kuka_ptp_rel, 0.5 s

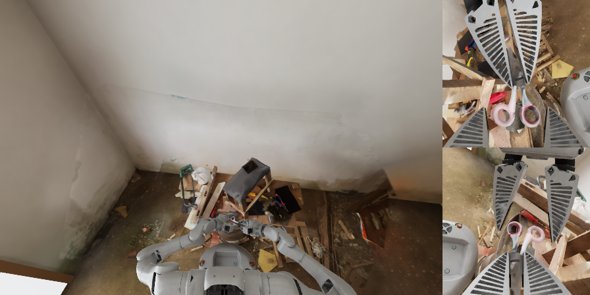R joints -99 -67 -2 -140 -5 -22 39, 381 -100 173, 40 55 -73, 87 1 49, 19. L joints 50 48 58 -141 35 47 -57, 402 -42 173, 36 -48 -80, -81 25 -53, 90. Camera -67 -17 1460, 68 4 -73, 1 -100 -4

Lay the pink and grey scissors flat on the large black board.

R: PTP_REL {A1 -4.40, A2 -0.33, A3 5.48, A4 1.06, A5 1.08, A6 2.86, A7 0.37}
R: GRIP(0.0)
L: PTP_REL {A1 0.90, A2 1.98, A3 -1.93, A4 -1.98, A5 -1.32, A6 0.19, A7 -0.30}
L: GRIP(92.5)
